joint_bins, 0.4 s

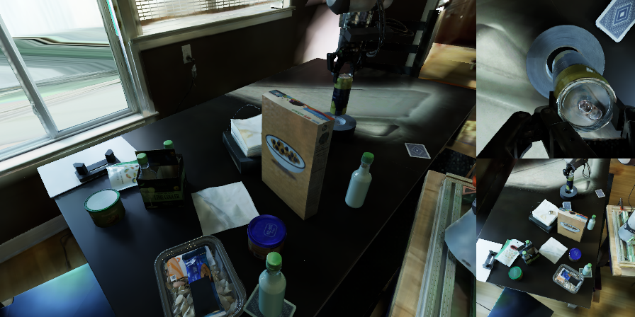R joints -34 25 -11 -108 5 131 -2, 449 -439 211, -2 1 -100, 70 72 0, 53. Camera 193 510 545, 50 -64 -59, -80 -60 -4

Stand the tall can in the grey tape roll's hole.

129 129 127 129 129 128 128 39
